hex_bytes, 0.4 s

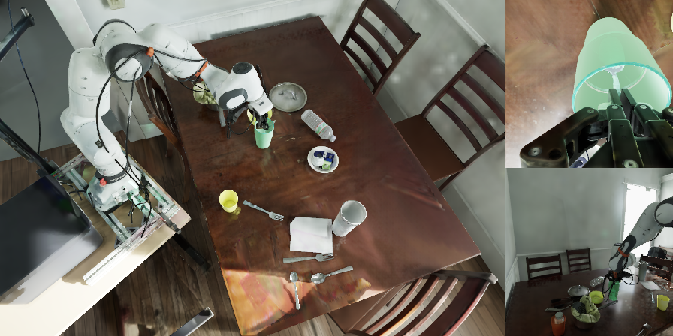R 67 1165 813, 28 96 -6, 18 1 98, 9. Camera 1296, 1 89 46, 100 -1 0

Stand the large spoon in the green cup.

7FA8007FF800800800FFF
